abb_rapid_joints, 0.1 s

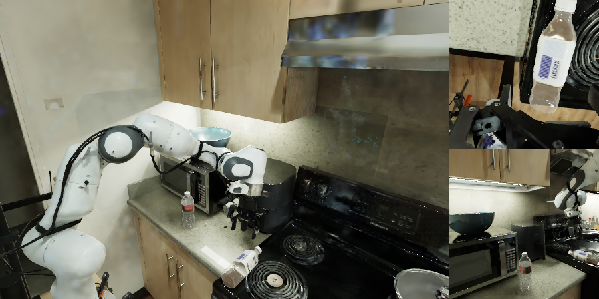R joints 19 26 -44 -102 11 109 145, 532 -227 193, -25 -4 -97, 11 -99 1, 88. Camera -125 -718 852, 70 62 -35, 67 -75 0
MoveAbsJ [18.5,26.0,-44.3,-102.3,10.8,108.6,145.3], vmax, fine, tool0;
g_MoveTo 88.0;

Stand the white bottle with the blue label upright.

MoveAbsJ [16.6,29.0,-44.2,-99.7,12.4,108.7,146.1], vmax, fine, tool0;
g_MoveTo 88.4;
